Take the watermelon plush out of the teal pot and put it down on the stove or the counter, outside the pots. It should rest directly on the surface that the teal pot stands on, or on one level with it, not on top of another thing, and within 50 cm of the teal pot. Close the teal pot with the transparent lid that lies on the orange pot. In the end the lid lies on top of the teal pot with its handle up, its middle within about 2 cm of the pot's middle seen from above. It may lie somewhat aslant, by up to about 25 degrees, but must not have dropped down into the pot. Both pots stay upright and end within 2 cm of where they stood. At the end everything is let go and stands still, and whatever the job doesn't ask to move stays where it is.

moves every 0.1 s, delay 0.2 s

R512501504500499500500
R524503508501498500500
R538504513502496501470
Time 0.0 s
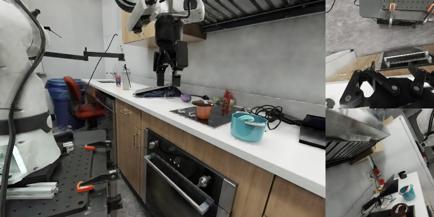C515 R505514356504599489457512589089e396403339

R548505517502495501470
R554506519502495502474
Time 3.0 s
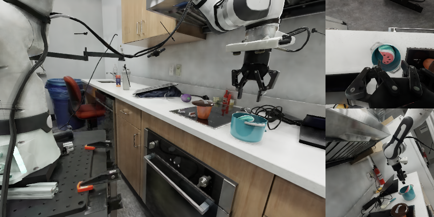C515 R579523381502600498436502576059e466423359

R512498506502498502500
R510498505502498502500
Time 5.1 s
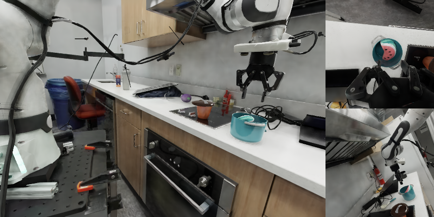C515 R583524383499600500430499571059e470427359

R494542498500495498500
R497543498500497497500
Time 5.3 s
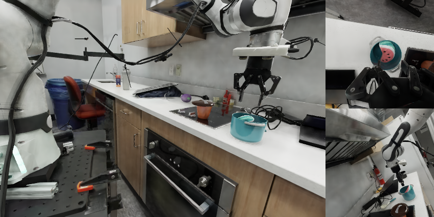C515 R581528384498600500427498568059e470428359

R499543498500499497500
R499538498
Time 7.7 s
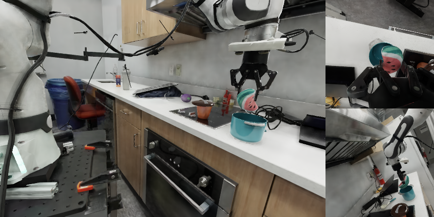C515 R578522383502600501424500565052e465422358

R500495499
R502495499
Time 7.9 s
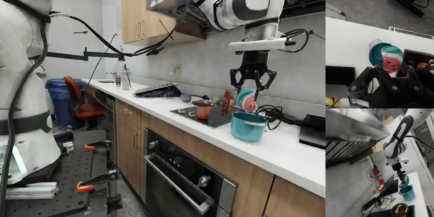C515 R577522383501600501424500565052e465422358

R503496500
R503499501
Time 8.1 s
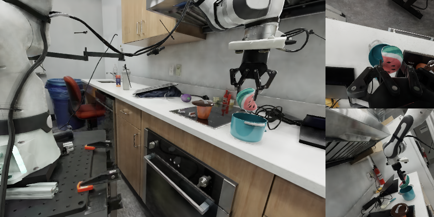C515 R577521382500600500424500565052e465422358

R503501501
R502502501
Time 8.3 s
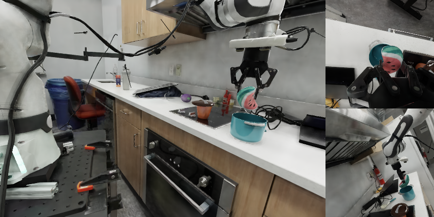C515 R577520382499600500424500566052e465422358

hold
hold
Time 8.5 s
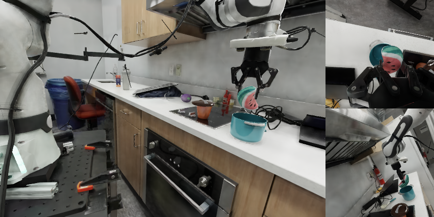C515 R578521382499600500425500566052e466423358

hold
hold
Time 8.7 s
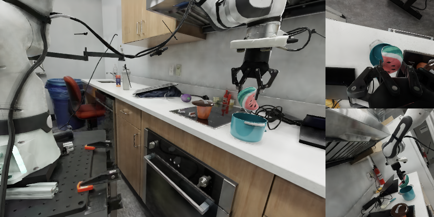C515 R578521382499600500425500566051e466423358

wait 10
R504500494503499497490
R510500488506499495490
R520501478511499490490
R527503470516499487490
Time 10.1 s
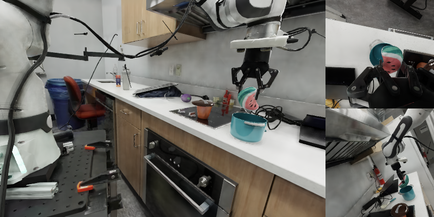C515 R579521382500600500425500566051e466423357

R521503474514499489490
R521503472514499489490
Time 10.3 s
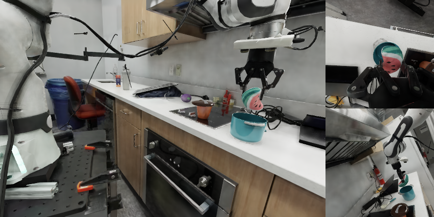C515 R583521378506600506425500567051e466423355

R524502475515498487490
R520502482513498488490
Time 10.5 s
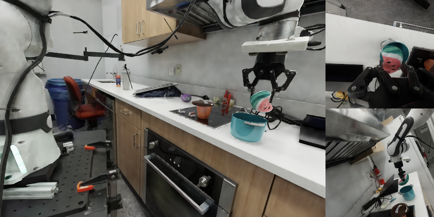C515 R587522373510599512426500567051e466422352

R523503477514498487490
R527505473515499486490
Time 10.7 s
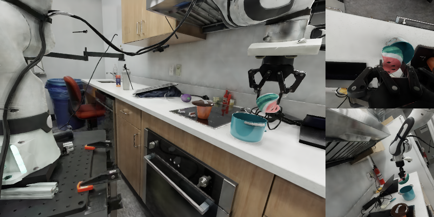C515 R590522370514598517425499567051e467422350

R524505477513499488490
R526515473512499488490
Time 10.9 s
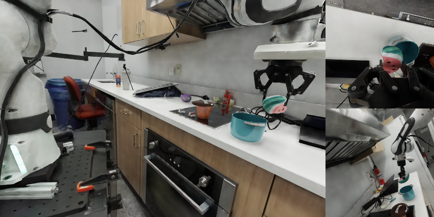C515 R593521367521595525425499566051e467423347

R528523474511499488490
R529528476511499489490
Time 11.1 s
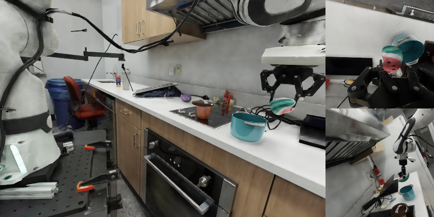C515 R596522362525592530425498566051e468423344

R527537478508500491490
R526543481505500493490
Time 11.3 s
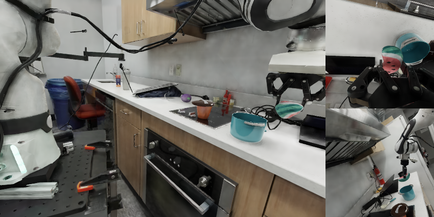C515 R599525359528589536425498566051e470425341

R525544485503500494490
R521532491502500495490
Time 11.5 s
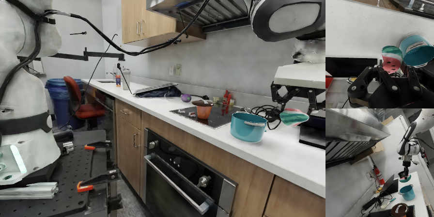C515 R600531356530588538424497565051e472428338

R519528493502501495490
R517524493502501495490
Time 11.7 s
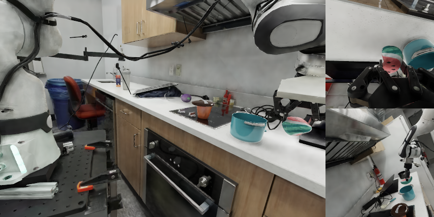C515 R602535355530587538424497565051e474431337

R516523492502501495490
R515522491501500496490
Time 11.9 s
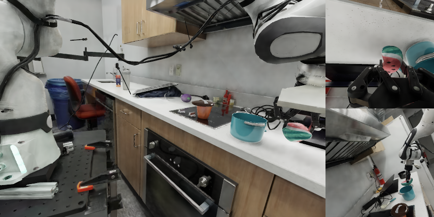C515 R603540355531587539424498565051e477434337

R514520491501500496490
R513515492501501496490
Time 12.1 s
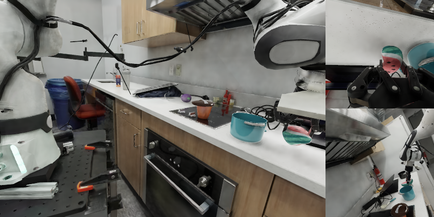C515 R604543354531587539424497565051e478435336

R512514493501501496490
R511513493501501496490
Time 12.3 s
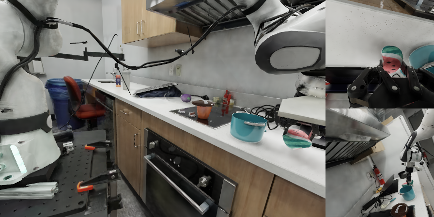C515 R604545354531587539424497565051e479437336

R510513494501501496490
R510514493501501496490
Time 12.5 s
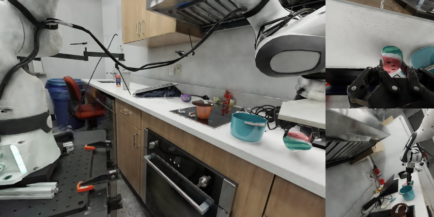C515 R604546354531587539424497565051e479438336

R510514494501501496490
R510511494501500496523
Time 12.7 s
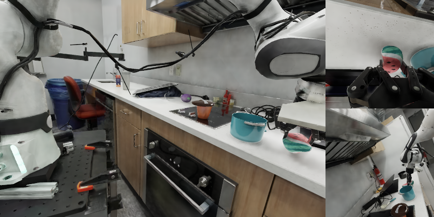C515 R604548354531587539424497565051e480438336

R510508494501500496523
R510506493501501495523
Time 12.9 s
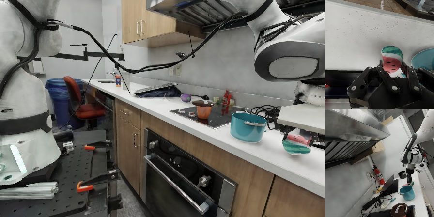C515 R604549354530587539424497565051e480439336

R509505493501501496516
R508505493501501496507
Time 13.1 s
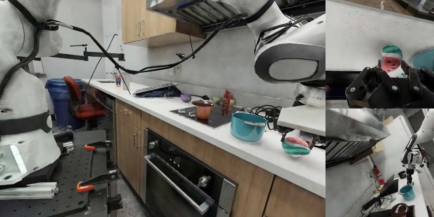C515 R605549354531587539424497565067e480440335

R506505494500501497500
R505504496
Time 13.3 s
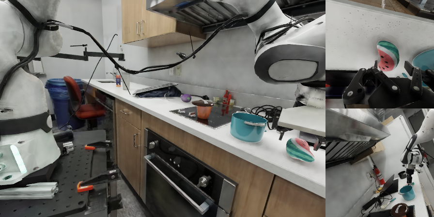C515 R606549353532586539424498565074e481440335

R503502499
hold
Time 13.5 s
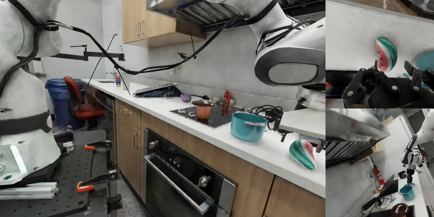C515 R606550352534586539425499566074e481441335

hold
hold
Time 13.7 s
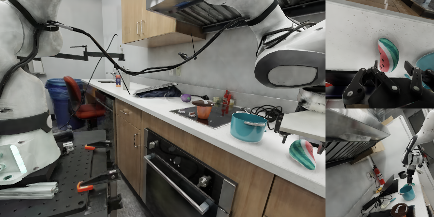C515 R607551352534585539425500566074e481441335

hold
R496488497
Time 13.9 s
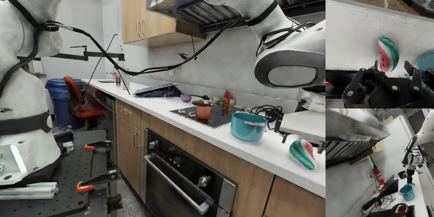C515 R607550352535585539425500566074e481441335

R492477493
R487456495498497501500
R480439499497494502500
R469434515493488504500
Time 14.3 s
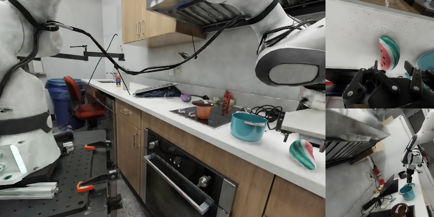C515 R608547351536585539425501566074e480439335

R459437527490484506500
R453459535488484507468
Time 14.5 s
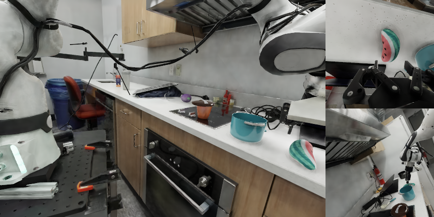C515 R608537353535585540422503562074e477435335

R452480538488486507468
R452496536488488507471
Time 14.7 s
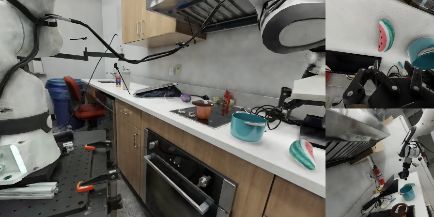C515 R605527359531586540416505554071e474430338

R460504522490492507481
R461504519491493507491
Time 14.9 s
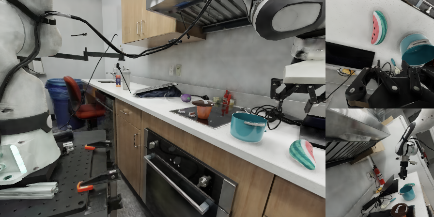C515 R600525366527588538412507547051e471427341

R461502520490492506500
R459500525489491506500
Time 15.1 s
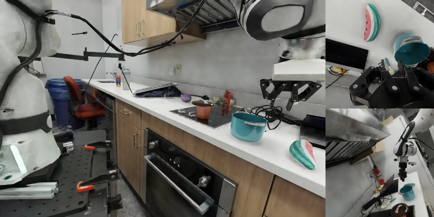C515 R597526370525590537410507544042e470426342

R465498519491494505500
R464498521491494505500
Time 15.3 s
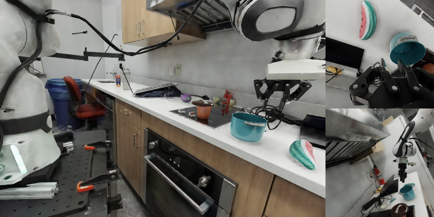C515 R594527376521591534408508537042e469425345

R463498522490493505500
R460499525489491506500
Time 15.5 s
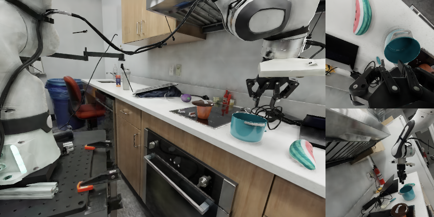C515 R591527381520592533406508533042e468424346

R465499518491494505500
R465498519490493505500
